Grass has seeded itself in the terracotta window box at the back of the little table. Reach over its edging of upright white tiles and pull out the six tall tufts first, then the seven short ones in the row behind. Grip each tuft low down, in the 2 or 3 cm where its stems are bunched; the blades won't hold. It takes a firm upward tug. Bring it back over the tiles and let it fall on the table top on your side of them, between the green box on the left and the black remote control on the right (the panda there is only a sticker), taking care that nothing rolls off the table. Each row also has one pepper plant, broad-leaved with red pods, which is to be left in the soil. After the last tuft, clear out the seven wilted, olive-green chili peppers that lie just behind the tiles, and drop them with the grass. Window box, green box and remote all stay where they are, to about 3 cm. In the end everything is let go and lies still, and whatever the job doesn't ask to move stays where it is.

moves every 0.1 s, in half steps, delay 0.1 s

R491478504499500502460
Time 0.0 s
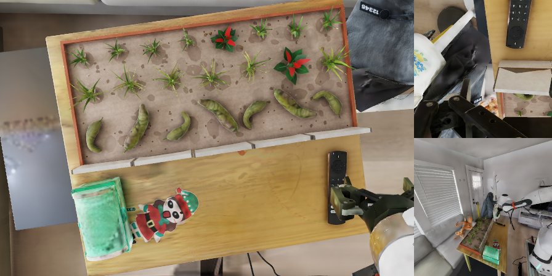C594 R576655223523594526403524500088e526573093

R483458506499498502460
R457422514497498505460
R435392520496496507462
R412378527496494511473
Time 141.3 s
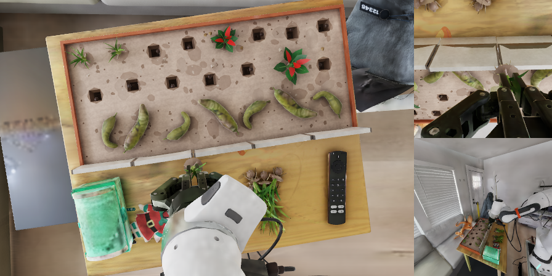C594 R501659226498596530401501489011e524573092

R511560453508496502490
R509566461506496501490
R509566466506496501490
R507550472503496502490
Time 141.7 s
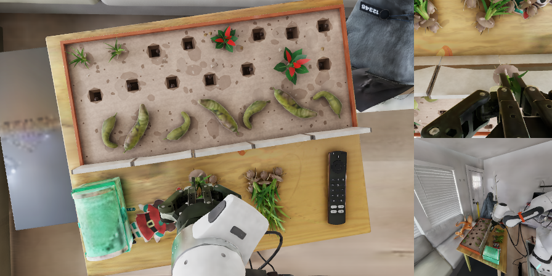C594 R503667221497595532401501489011e524574087

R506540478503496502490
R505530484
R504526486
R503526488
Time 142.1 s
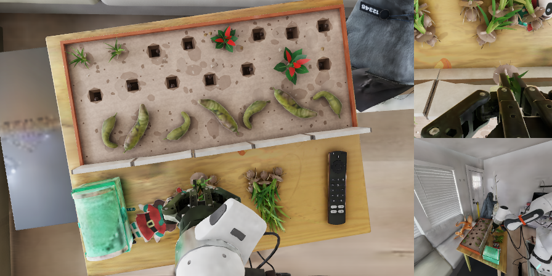C594 R503673219497595532401500489011e524574087

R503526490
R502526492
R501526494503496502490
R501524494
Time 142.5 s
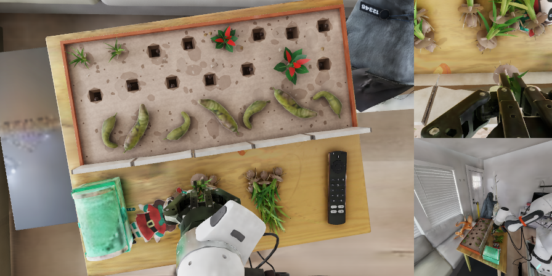C594 R503676218497594533401500489011e524574087

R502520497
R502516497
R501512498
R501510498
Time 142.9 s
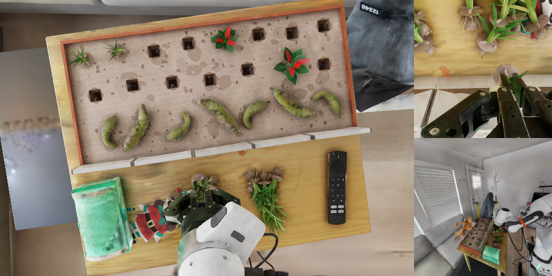C594 R503677218496594534401500488011e524574087

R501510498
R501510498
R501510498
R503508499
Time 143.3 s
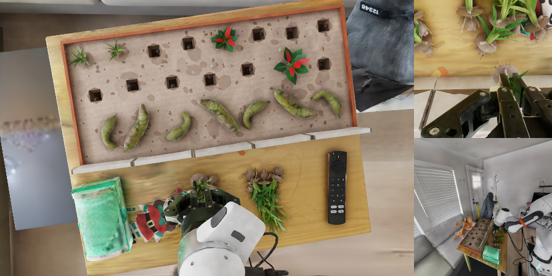C594 R503678218496594534401500488011e524574087

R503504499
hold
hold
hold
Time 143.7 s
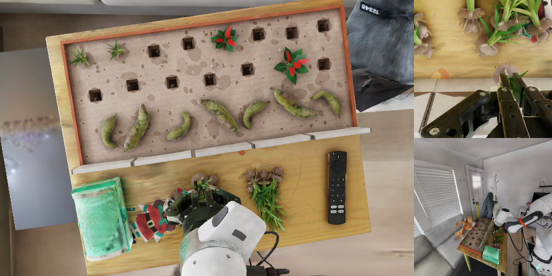C594 R504679217495594534401500487011e524574088

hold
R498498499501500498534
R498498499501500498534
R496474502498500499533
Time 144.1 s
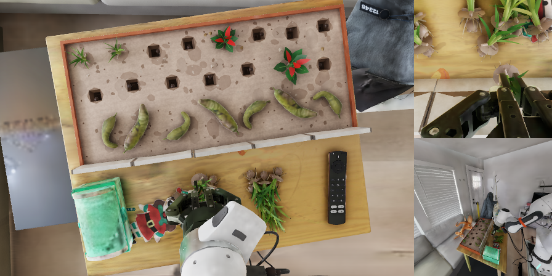C594 R504679217495594534401500487016e524574088

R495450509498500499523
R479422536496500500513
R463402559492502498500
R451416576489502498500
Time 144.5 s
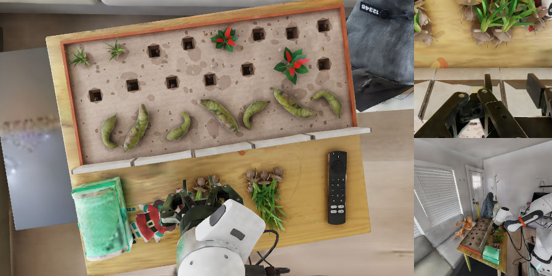C594 R502673220495593535401500486045e524574088

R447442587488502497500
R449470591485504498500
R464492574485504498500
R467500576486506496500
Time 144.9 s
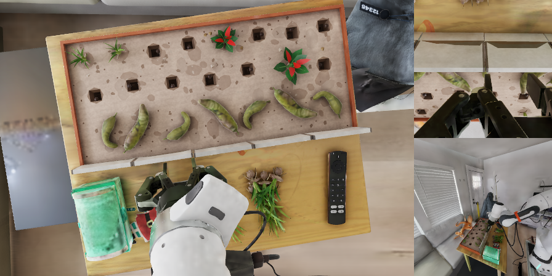C594 R494663231494594533401499484045e522573096

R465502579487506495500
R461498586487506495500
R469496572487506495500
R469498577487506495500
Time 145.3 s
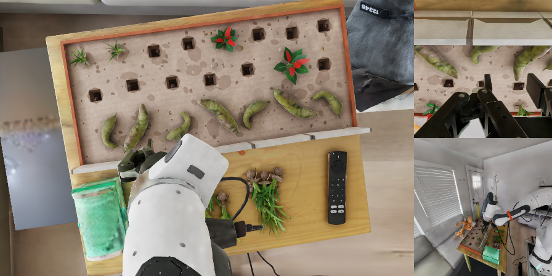C594 R488663241494595530401498484045e520573108

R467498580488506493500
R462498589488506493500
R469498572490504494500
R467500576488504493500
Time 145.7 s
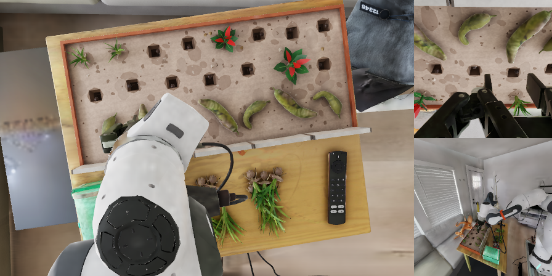C594 R482663251494596527401498485045e519575121

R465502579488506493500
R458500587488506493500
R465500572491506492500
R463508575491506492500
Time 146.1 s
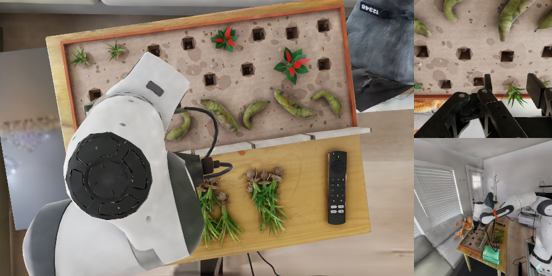C594 R476663261494597523401497484045e517580133

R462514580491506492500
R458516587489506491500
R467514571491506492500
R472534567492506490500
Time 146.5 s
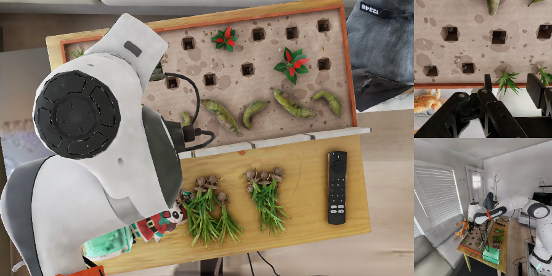C594 R470665271494598520401497484045e514586144

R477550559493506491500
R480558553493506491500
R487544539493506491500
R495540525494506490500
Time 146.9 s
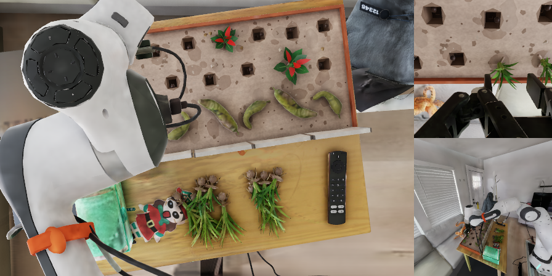C594 R466672278494598517401496484045e512594154

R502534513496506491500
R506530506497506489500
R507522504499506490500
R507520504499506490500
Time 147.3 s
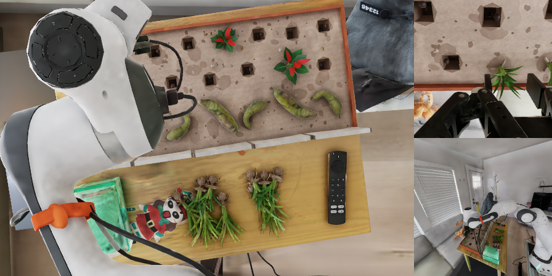C594 R465678280494599515401496484045e511598158

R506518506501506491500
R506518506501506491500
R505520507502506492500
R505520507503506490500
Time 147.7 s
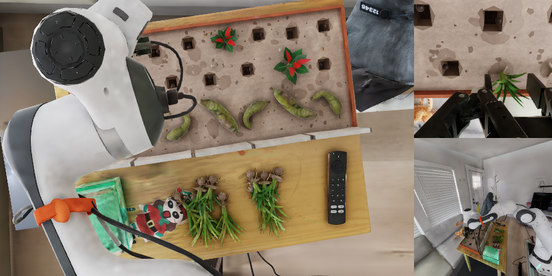C594 R465681280494599514401496484045e511598159

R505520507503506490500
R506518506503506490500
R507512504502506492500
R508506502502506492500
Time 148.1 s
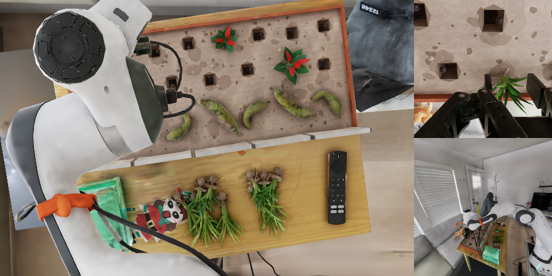C594 R465684280494599514401497485045e511599160

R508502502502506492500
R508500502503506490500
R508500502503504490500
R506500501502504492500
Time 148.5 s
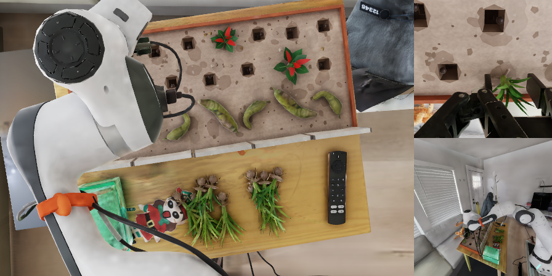C594 R465684280496599514401498486045e510600160

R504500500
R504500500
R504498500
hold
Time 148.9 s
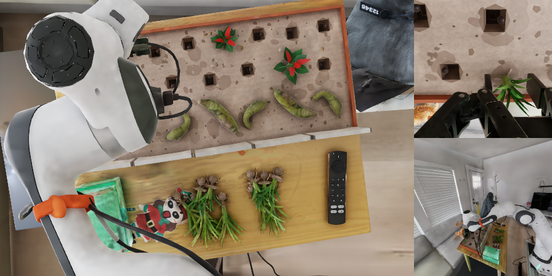C594 R465685281498599515401500487045e509600159

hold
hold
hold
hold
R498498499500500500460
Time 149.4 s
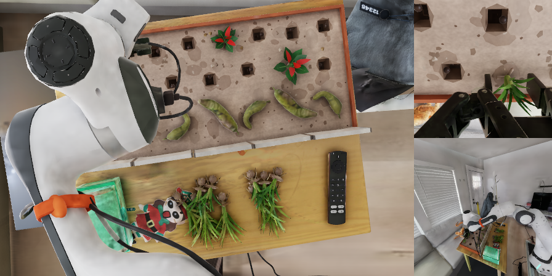C594 R466685281499599515401501487045e509600160

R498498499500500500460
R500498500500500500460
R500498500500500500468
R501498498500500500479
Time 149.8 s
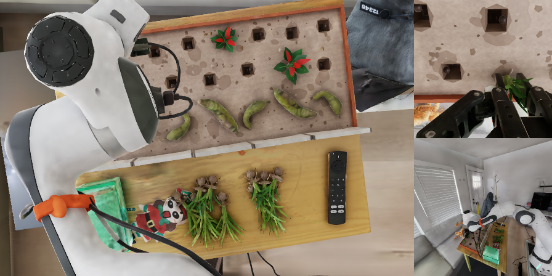C594 R466685281499599515401501487021e509600159

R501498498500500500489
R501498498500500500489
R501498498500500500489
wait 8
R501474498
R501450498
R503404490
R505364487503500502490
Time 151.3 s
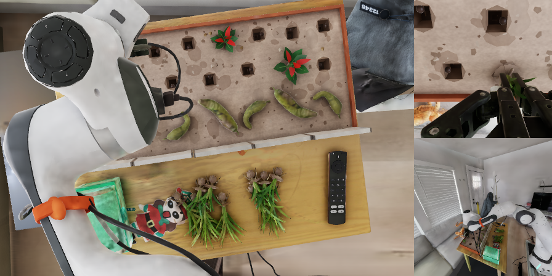C594 R466682280499599515401501487011e510598158

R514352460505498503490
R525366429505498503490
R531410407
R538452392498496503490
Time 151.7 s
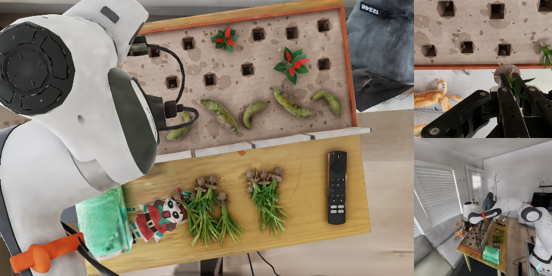C594 R469660277500598521401502488011e511591150

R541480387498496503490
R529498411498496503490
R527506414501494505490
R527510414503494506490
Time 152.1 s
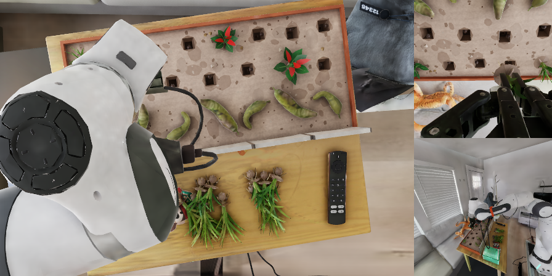C594 R475652264501598521401503489011e515582136

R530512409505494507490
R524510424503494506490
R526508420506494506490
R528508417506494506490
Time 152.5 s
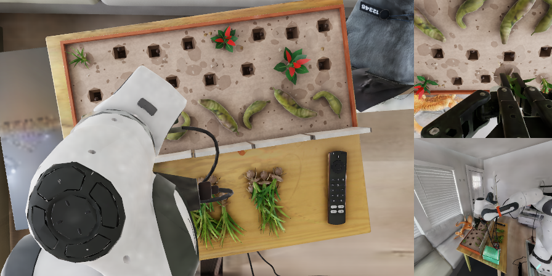C594 R479653254500597523401503489011e517577126

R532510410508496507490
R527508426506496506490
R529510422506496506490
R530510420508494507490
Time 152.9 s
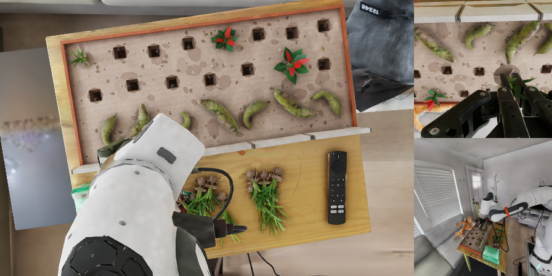C594 R484653243500597525401503489011e519574113

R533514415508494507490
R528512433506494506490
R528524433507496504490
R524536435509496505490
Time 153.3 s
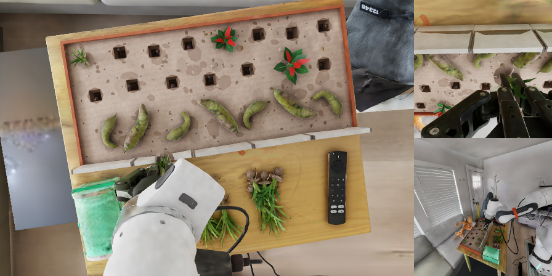C594 R489654231499596528401502489011e522573098

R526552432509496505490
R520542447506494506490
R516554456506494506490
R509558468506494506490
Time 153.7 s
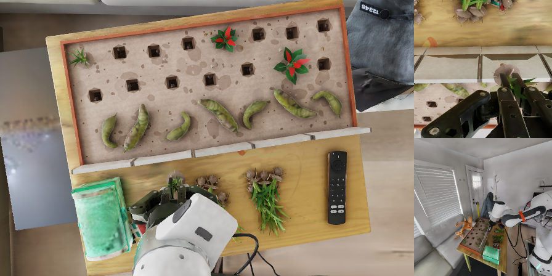C594 R493660222499596530401503489011e523573089

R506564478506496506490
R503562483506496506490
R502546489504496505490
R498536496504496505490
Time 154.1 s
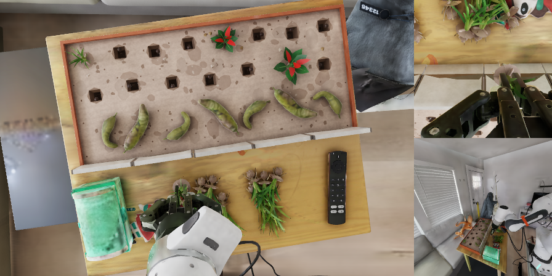C594 R495669217499595532401502489011e524574085

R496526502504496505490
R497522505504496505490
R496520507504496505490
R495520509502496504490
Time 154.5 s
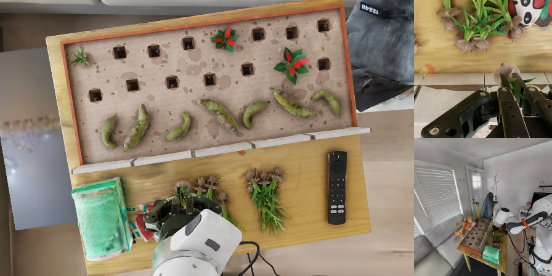C594 R496674215498594533401502488011e524574085

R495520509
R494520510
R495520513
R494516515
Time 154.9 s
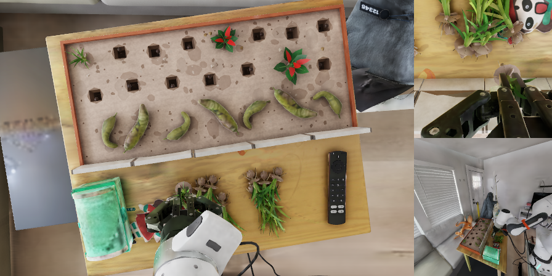C594 R496677215498594533401502488011e524574085

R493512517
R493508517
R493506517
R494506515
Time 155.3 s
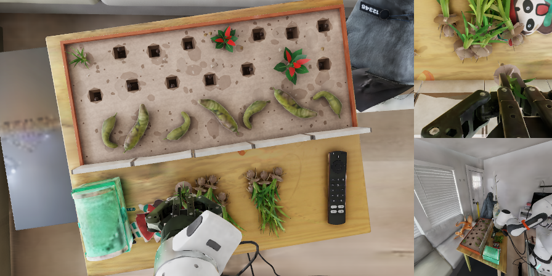C594 R496678215497594534401502488011e524574086

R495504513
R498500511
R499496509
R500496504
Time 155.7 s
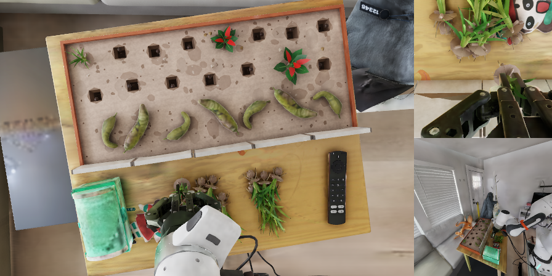C594 R495679216496594534401500487011e523574088

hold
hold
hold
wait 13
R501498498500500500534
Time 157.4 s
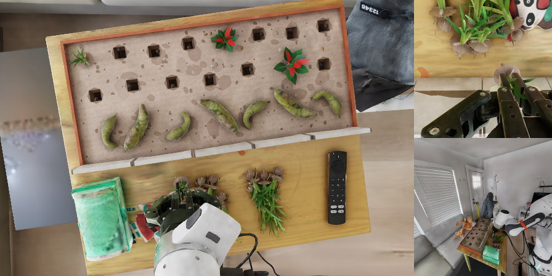C594 R495679217496594534401500486011e523574089

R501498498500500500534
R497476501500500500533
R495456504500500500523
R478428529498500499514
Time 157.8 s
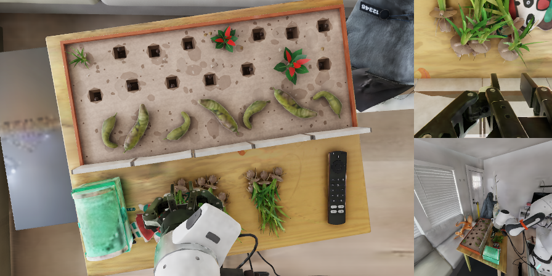C594 R495678216496594533401501487036e523574088

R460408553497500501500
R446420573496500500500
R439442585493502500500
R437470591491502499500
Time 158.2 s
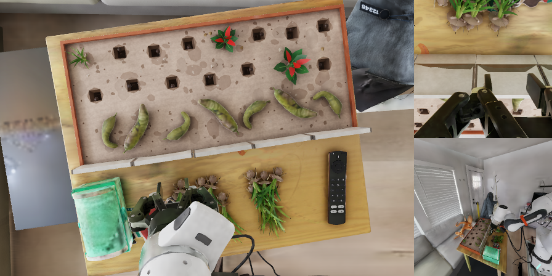C594 R491665221496594533401501486045e523574089

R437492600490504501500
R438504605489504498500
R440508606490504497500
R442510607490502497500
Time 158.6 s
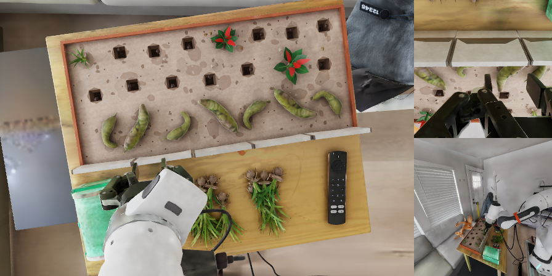C594 R481661231495595530401499486045e520573100

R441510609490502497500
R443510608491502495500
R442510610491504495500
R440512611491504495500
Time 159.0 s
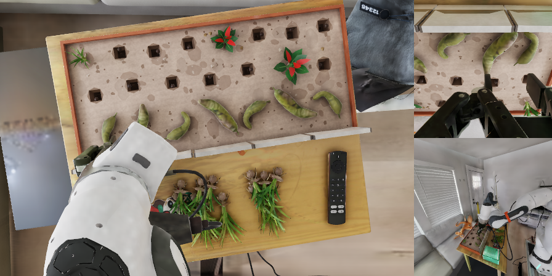C594 R473661242495597526401499485045e518574115

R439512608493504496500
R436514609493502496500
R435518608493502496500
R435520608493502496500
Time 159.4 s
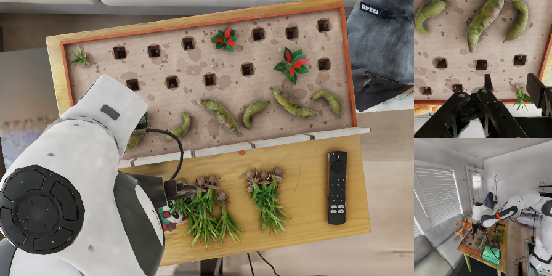C594 R465661254496597522401499486045e515579130

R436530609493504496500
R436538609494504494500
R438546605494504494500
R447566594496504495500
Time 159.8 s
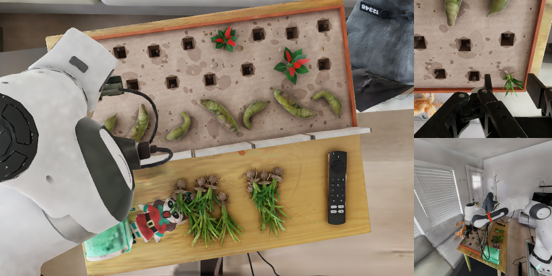C594 R457662264495598518401498485044e512586143

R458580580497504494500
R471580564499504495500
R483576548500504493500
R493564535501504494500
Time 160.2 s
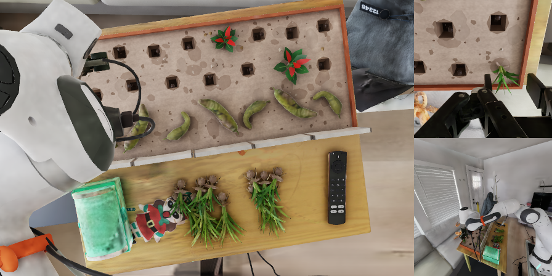C594 R450671273495599514401497486044e507596155

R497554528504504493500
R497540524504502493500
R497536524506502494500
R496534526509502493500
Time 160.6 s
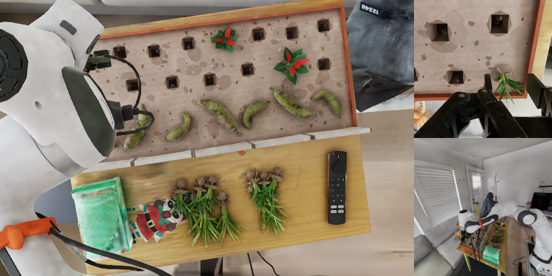C594 R450677274495599512401497486044e507599158

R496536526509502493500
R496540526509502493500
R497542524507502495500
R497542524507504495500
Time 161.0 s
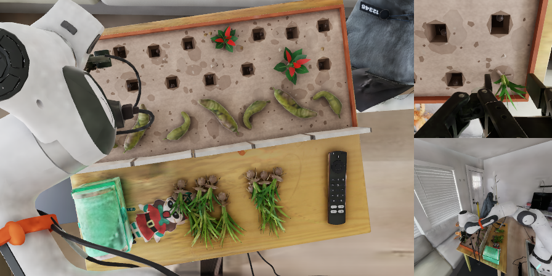C594 R450679274496599512401497486044e506600159

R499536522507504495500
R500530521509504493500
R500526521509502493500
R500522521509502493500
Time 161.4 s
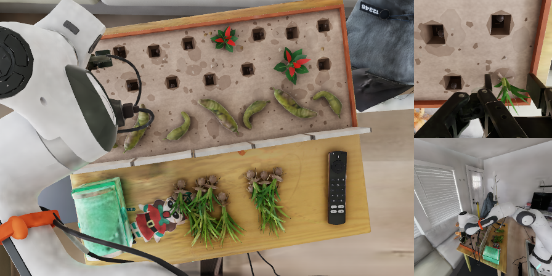C594 R449682274496599512401497486044e506601160

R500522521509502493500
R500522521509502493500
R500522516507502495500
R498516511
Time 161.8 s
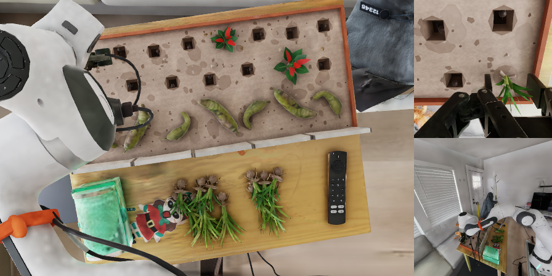C594 R450683276498599514401499486044e505601160

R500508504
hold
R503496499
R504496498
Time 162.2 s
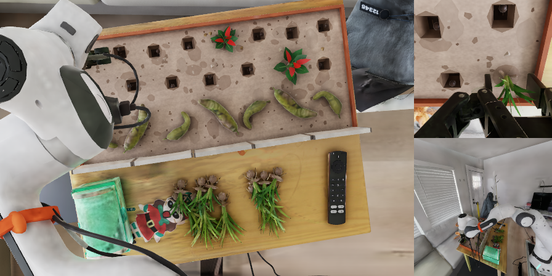C594 R449685277499599516401501487044e504602160

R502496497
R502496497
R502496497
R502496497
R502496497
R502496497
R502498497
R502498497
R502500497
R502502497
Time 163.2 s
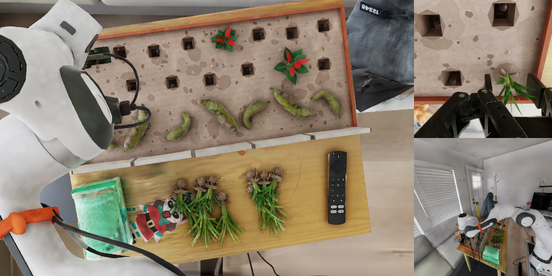C594 R449684277499599516401501487044e504602160

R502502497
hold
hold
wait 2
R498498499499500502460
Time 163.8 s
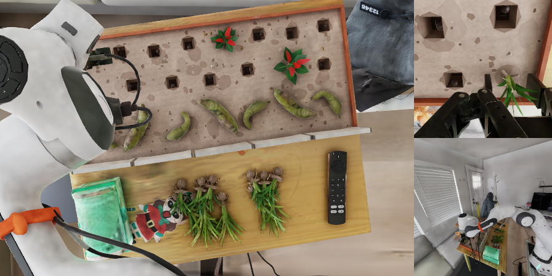C594 R450684277499599516401501487044e505602160

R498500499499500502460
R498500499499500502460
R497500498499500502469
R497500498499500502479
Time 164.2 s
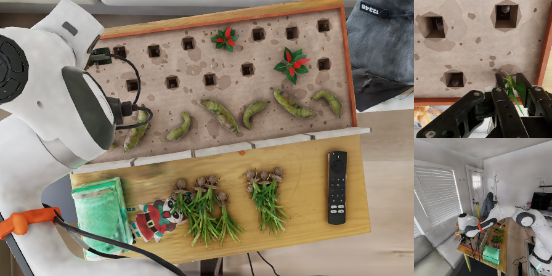C594 R450684277499599516401501487021e505602160

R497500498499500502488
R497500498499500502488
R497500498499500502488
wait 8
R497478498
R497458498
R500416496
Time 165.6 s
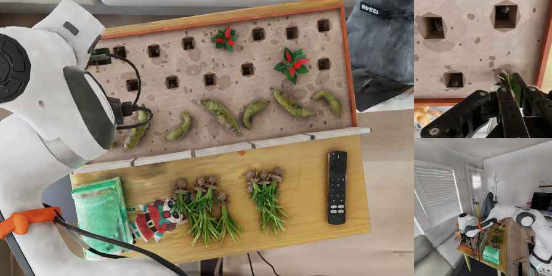C594 R450684277498599516401500488012e505601160

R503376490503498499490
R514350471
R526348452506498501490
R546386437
